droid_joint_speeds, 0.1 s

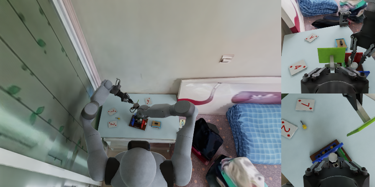R joints 45 78 -100 93 135 -27 21, 504 61 105, 27 24 -93, 67 -74 0, 24. L joints -30 -64 92 -37 -72 -19 80, 606 92 196, -19 -72 -67, -97 26 -1, 10. Camera -103 -24 1396, 56 3 -83, 3 -100 -2

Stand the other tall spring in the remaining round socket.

[-0.05, -0.02, -0.02, 0.06, -0.08, 0.19, 0.04, 0.89, 0.00, 0.00, 0.00, 0.00, 0.00, 0.00, 0.00, 1.00]
